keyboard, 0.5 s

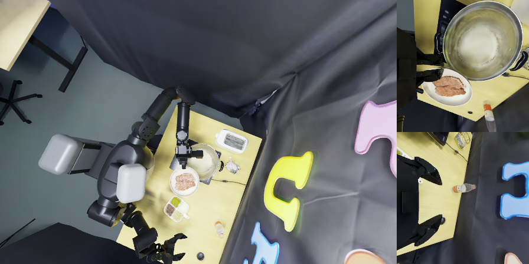R -73 1211 -570, 79 60 -13, -14 -3 -99, 92. L -103 1247 -65, -3 89 -46, 4 -46 -89, 6. Camera 1446, 0 99 15, 100 0 0

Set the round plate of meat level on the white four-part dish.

L> a14 f1 s59 e1 x6
